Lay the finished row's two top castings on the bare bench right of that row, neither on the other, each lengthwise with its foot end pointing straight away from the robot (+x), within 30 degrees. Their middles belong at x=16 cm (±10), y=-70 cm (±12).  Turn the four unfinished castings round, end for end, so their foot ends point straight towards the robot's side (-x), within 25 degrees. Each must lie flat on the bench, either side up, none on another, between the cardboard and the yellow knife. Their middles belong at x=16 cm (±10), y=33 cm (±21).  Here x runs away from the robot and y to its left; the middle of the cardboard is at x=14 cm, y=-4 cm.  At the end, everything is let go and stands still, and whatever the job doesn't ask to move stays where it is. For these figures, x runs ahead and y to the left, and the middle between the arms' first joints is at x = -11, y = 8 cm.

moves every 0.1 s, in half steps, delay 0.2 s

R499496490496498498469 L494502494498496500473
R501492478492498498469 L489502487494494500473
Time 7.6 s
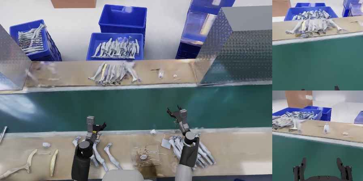C561 R568790378474526593596501527071e564782238 L433791348510560580599498489071e415781221

R503480452484496495480 L476504471486486501484
R502476430478492493500 L465504460482478501500
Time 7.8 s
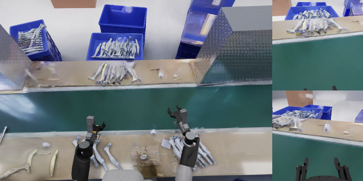C561 R568790376473529592596502527043e565782237 L432792346508562578600498491046e417782221

R503470412473490490500 L459500452480472499500
R504476400467490490500 L444506441474470504500
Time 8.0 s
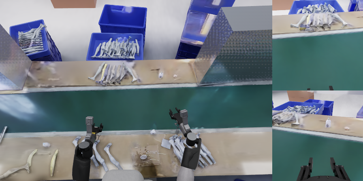C561 R568789370472535589596503529040e567782235 L429793343504566575600498497045e418782221

R504480398467490488500 L438508430468466500500e457486515
R506488397467490486500 L433510424472466498500e486496497
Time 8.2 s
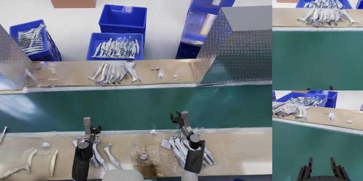C561 R568786358469549582594504533040e574779229 L424794338496572569600497509045e413781222

R502494440481492491500 L449504447482476499500e478490493
R503496484496498496500 L477500479494490500500
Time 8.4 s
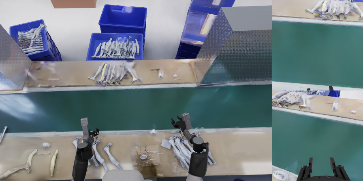C561 R568785347469560574593505535040e580776226 L419795331490578561598497520045e411780222

L494496496494496502500
R499504456486496495500 L480502473482484497500e214254580
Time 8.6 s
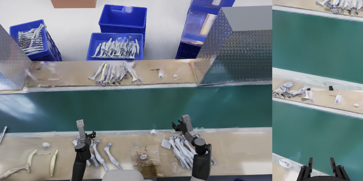C561 R569784345469562572593504536040e582774224 L416795328487580559597498524045e407778222

R501510414469490490500 L453506449472472498500e217208592
R506516397465488484500 L403516416460458502500e286214569
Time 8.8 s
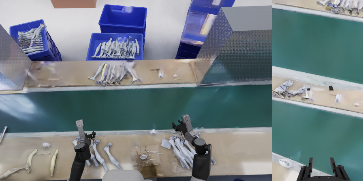C561 R568785342469565569593505537040e585772223 L420794329492581558597492524045e393769225

R508522395467488484500 L370520400456448505500e371266528
R503536392465488484500 L379508415464454502500e440340496
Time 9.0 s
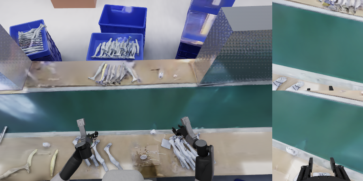C561 R568786334469572562592506539040e590768220 L420795325492585552595491529045e378755230

R511550381459488479500e597336454 L418502437474466496500
R509556389463488478500e564368472 L443504449481472491500
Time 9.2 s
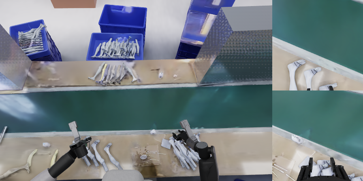C561 R568788323470581551590507542040e601754214 L405798313484593532586498550045e366731232

R508554405469490482500 L449504455483474491500
R502540434477494489500 L460502466488482495500
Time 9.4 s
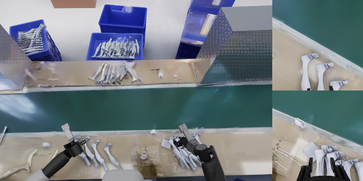C561 R569792314473587541589507544040e607743211 L402798308485596525582498557045e364724231

R502524460486494493500 L476510467490484493500
R501512482494496496500 L485510477492490497500
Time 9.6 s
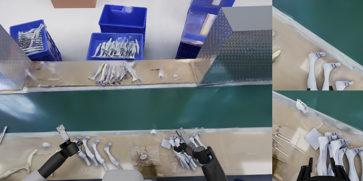C561 R569796306477592532588507546040e610736209 L397797306485597520578499562045e364721228

R500504492 L495506490494498498500
hold
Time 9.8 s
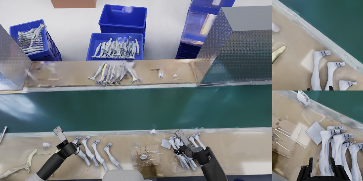C561 R570799302478594527588507547040e611733209 L395799303486598517575499566045e364724225

hold
hold
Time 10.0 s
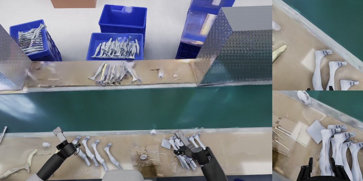C561 R570799302478594527588507548040e611733209 L395799302486598517575499566045e365725224

hold
R502520502509502483500 L487536509500506500500
R506542504520504465500 L475572518500512500500
R490554507511500481500 L475596514496506500500e509542509
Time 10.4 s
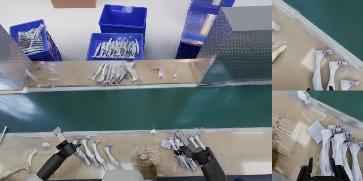C561 R571800303485594530589500547040e610734208 L394801304487598518577499564045e365725225

R481556515e514490535 L485602515e519572509
R497552522e523474547 L495582514
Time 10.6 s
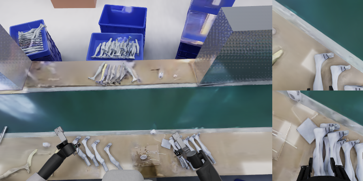C561 R570806303492593535588490546040e610736209 L391811305486598517578500562045e366729225

R501550516 L498558508
R501536512 L498536506
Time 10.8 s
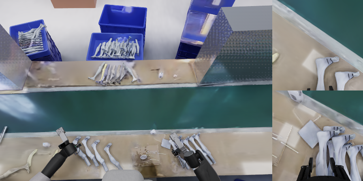C561 R569811305492593535588490546040e611735212 L390820307487598516578500562045e367735226

R501522510 L500526504
R500508508e511480521 L500512504
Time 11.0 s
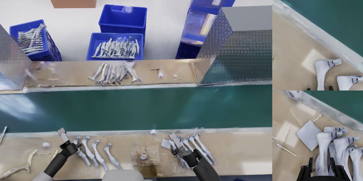C561 R569815306492593535588490546040e612734215 L390823307487598516578500562045e368738226

R502502504e509478515 Le496490504
R506502500 Le494488504
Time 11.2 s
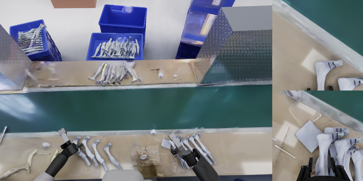C561 R569817307492593535588491546040e613733217 L390825307487598516578500562045e369740227

hold
hold
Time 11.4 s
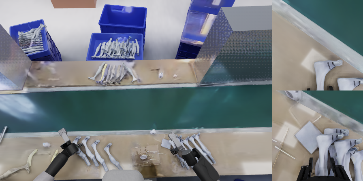C561 R569817307492593535588490546040e614731218 L390826308487598516578500562045e369739227

hold
hold
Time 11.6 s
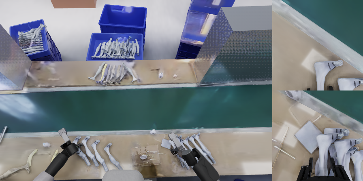C561 R569817307492593535588490546040e614731218 L390826308487598517578500562045e368739227

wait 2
R500500500500500500461 L500500498500500500460
R500498500500500500461 L500500500500500500460
R500498500500500500475 L500500500500500500469
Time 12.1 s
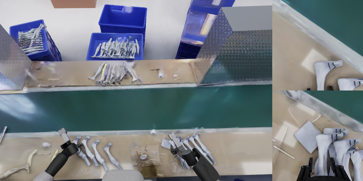C561 R569817307492593535588490546033e614731218 L390826308487598517578500562038e368739227

R500498500500500500482e507480512 L502498500500500500479
R498476500500500500482e506478504 L502476500500500500479
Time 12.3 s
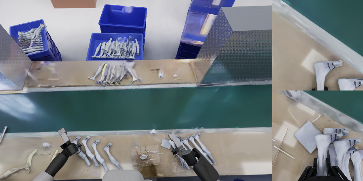C561 R570817307492593535588490546019e614731219 L389826308487598517578500562022e368738227

R502454498500500498482 L502454500500500500479e484454505
R508436502 L496436502502512502490e478426505
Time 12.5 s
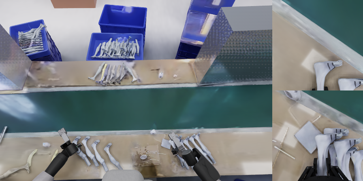C561 R570815307493594534588490546019e614729219 L390824307488598516578500562022e368737227

R518428503502504500490 L496430500502524502490
R548448505504508498490e496482470 L498450492502548502490
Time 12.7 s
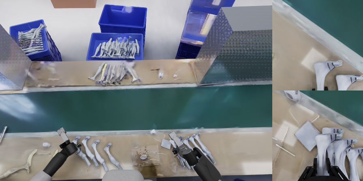C561 R570809306493594534588490546019e614729216 L390818307488598517580499560022e366730228

R568472506504510498490e498470468 L497472488500568504490
R598496498500512496490 L492492472496584506490
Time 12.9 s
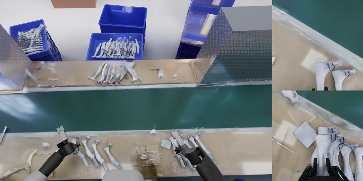C561 R573804307494594535589489545019e613729214 L391814308491598519586498551022e364722228

R606502499500514496490 L494500470498594504490
R614502499500516494490 L492502464496600506490
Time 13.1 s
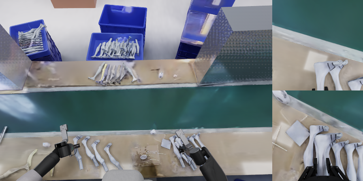C561 R584801308497593536590487541019e613726210 L392811307498597523598498518022e364705230

R610500501502516496490 L494500466496600504490
R612500503502516496490 L494500470496598504490
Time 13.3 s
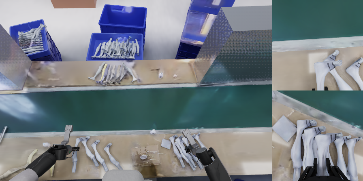C561 R595802308501593536592485537019e612725208 L392811304505597523598499480022e366695232

R612500503502516496490 L492502472496596504490e508478507
R610498503502514496490 L494502474498596502490e502494506
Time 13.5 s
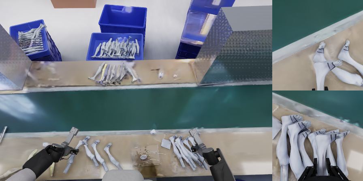C561 R607802308504593536593483531019e612723206 L392811302512597519584500445022e367690234

R610498503500514494490 L497500480500594500490
R611498505500514494490e503510514 L497502478498596502490
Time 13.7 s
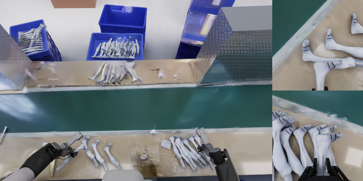C561 R615802308507593537594482528019e612723206 L392811299516598514565500424022e368688235

R609498509502514494490e503514516 L497502480500596502490e492522506
R607494513504514496490 L499500480500596502490e488536497
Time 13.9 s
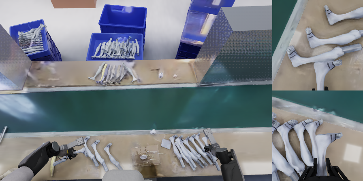C561 R630802307512593534595479522019e612723207 L392811296520598506524500403022e368688236

R607494513504512496490 L503500486500594500490
R611494511502514496490 L503500488500596498490
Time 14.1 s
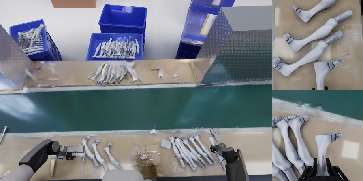C561 R638802308515593535596478518019e613723208 L392811294520598499496500400022e367690237

R611496509500514494490 L503502484500596498490
R609494511502512494490e511498547 L503502482500596500490e495532510
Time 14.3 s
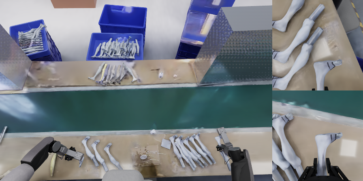C561 R653802308518592534596476512019e614722213 L392811292518598490452500412022e366694238

R607494511502512494490e511496551 L505500480500596500490e497526514
R599506514502512496490 L507500484500586498490
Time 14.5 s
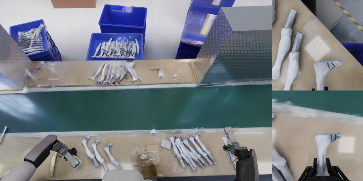C561 R661802308521592533596475509019e615722216 L392811290514598486430500429022e366696239

R587520515502510496490 L509500483500576498490
R563548508500508494490 L505516490500552500490
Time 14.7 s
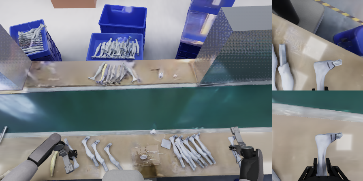C561 R674803309524592532596473503019e616720223 L392811288507598482407500464022e365699240

R540568506500504494490 L508532494498530500490
R520572503 L503552492498514500490
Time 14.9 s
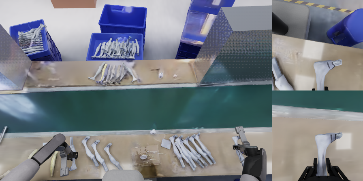C561 R681808310526591532596472499019e617717230 L392812287503598481401500484022e366699243

R516570493494498494490 L502566496
R508554494494498496490 L500554494
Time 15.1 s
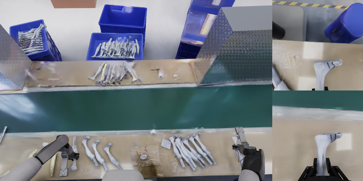C561 R682815311527590533596472498019e617714239 L393817287502598481401500490022e366700246

R503540490494498496490 L498536494
R502520496e492498535 L498518498
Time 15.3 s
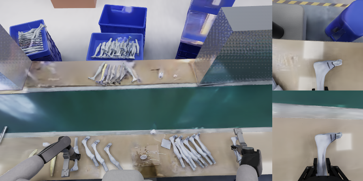C561 R683821311527591532596472499019e616713246 L393823286502598480401500490022e367701250

R500508502e493496522 L498506500
R503496510
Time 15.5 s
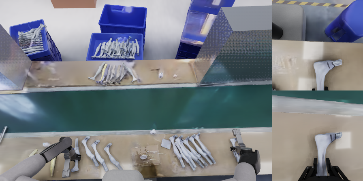C561 R683824309527591531596472499019e615713249 L393825286502598480401500490022e368701252

R501496512 L498500504
R501496510
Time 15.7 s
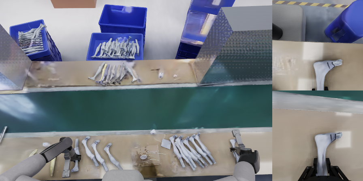C561 R683824309528591530596471499019e615713251 L393825286502598480401500490022e368702252

R499498510
R498498508
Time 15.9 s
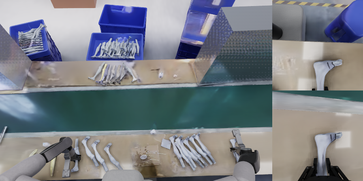C561 R683824309528591530596471499019e615713251 L392825286502598480401500490022e368702252

R498500504
hold
